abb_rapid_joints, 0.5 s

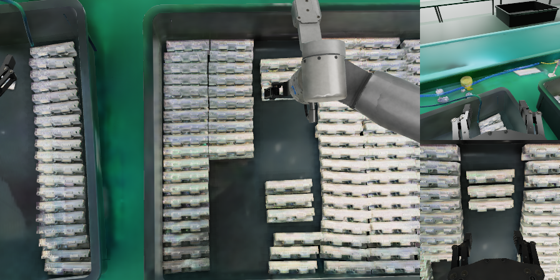R joints 68 39 -85 -93 146 33 -73, 449 -141 125, 18 1 -98, 1 -100 -1, 64. L joints 14 28 -29 -125 -30 46 -25, 464 339 325, 92 -25 -29, -26 -97 1, 72. Camera 177 20 1046, 20 -1 -98, -4 -100 0
T_ROB_R: MoveAbsJ [67.8,38.7,-85.4,-92.6,145.7,33.0,-73.1], vmax, fine, tool0;
T_ROB_R: g_MoveTo 63.8;
T_ROB_L: MoveAbsJ [13.9,28.1,-29.0,-125.2,-30.0,46.2,-24.9], vmax, fine, tool0;
T_ROB_L: g_MoveTo 72.4;

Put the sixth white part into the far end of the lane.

Stop;
